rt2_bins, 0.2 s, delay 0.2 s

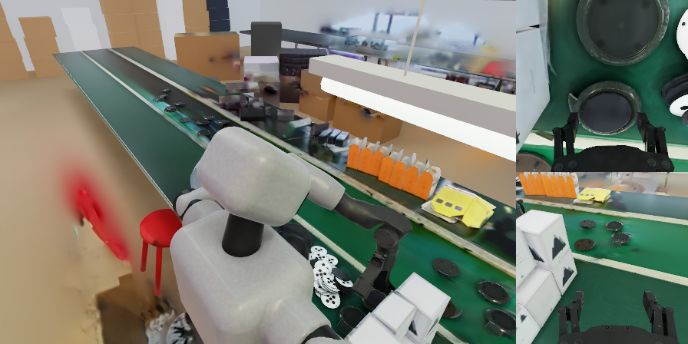R 259 -443 225, 90 34 -28, 35 -94 -1, 72. L 446 -76 39, 1 -6 -100, -9 99 -6, 71. Camera -211 -349 868, 50 70 -52, 81 -58 0

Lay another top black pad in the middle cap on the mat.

0 128 128 128 128 128 128 0 128 150 131 133 144 144 0
